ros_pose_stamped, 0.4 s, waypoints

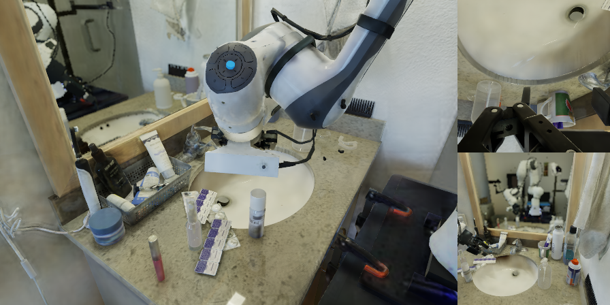R 474 79 159, 33 -58 -75, 87 49 0, 68. Camera 127 571 511, 54 -66 -52, -78 -63 -1
pose: {position: {x: 0.4739, y: 0.0795, z: 0.1587}, orientation: {x: 0.470, y: 0.807, z: -0.180, w: 0.308}}
gripper: {position: 0.0678}

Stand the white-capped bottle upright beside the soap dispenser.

pose: {position: {x: 0.3672, y: 0.1815, z: 0.1537}, orientation: {x: 0.524, y: 0.795, z: -0.165, w: 0.257}}
